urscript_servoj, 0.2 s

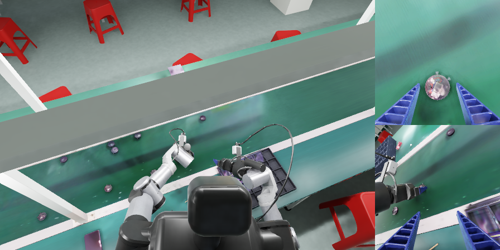R joints -12 -23 4 -118 -41 68 -66, 443 -124 162, 65 46 -61, 11 -85 -52, 63. L joints -58 12 -40 -46 23 55 51, 553 72 18, 50 -4 -87, -7 -100 1, 63. Camera -83 49 1292, 56 0 -83, -1 -100 0
servoj([-0.2129, -0.4007, 0.0759, -2.0617, -0.7137, 1.1795, -1.1534]) # right
rq_move(100) # right
servoj([-1.0052, 0.2129, -0.6926, -0.8021, 0.4020, 0.9684, 0.8969]) # left
rq_move(99) # left

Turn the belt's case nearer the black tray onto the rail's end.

rq_move(101) # right
servoj([-1.0190, 0.2141, -0.7359, -0.7826, 0.4130, 0.9537, 0.8635]) # left
rq_move(101) # left
